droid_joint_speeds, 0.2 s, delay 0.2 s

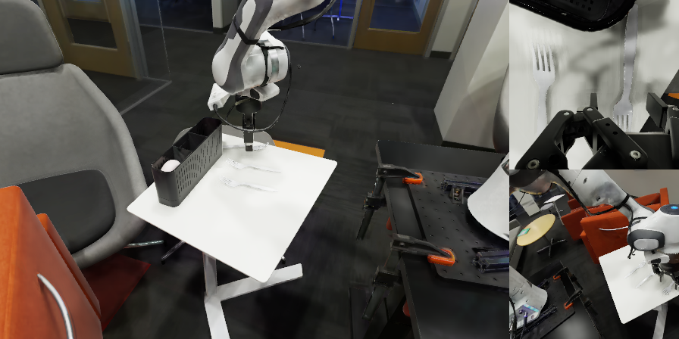R joints -3 54 -25 -101 35 146 121, 551 -293 24, -3 1 -100, 16 -99 -1, 60. Camera 403 480 532, 13 -78 -61, -98 -18 2

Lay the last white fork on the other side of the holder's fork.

[0.03, 0.02, -0.03, 0.03, 0.04, -0.03, -0.01, 0.33]
